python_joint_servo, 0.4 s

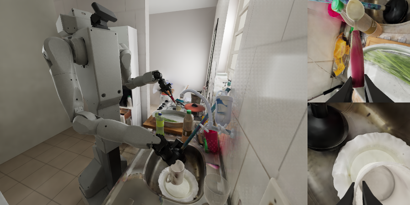R joints -21 -2 25 68 41 -31 65, 613 53 42, 13 50 -86, 96 -29 -2, 10. L joints -38 29 29 -140 -33 29 59, 366 390 305, 70 -5 -71, -64 -48 -60, 15. Torso joints -57. Base. Head 24 58. Camera 883 -434 601, -61 72 -34, 76 65 0
right.servo_j([-0.361, -0.034, 0.429, 1.189, 0.714, -0.537, 1.143])
right.gripper.move(0.010)
left.servo_j([-0.660, 0.502, 0.512, -2.441, -0.584, 0.507, 1.024])
left.gripper.move(0.015)
torso.move(-0.057)
base.move(0.000, 0.000, 0.000)
head.move(0.418, 1.019)

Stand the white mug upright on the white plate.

right.servo_j([-0.367, -0.044, 0.459, 1.167, 0.666, -0.530, 1.109])
right.gripper.move(0.000)
left.gripper.move(0.000)
head.move(0.417, 1.021)
